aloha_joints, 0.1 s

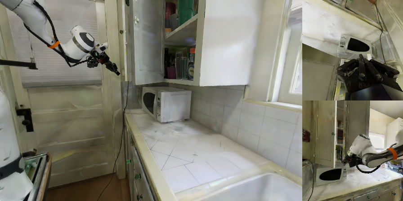R joints 15 -16 18 -128 -35 149 53, 534 313 406, 71 5 -70, -8 100 -1, 0. Camera 209 -572 390, 56 80 -20, 82 -57 0
[0.267, -0.278, 0.316, -2.234, -0.609, 2.606, 0.925, 0.00]

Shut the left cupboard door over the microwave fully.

[0.249, -0.136, 0.391, -2.074, -0.697, 2.527, 1.051, 0.00]
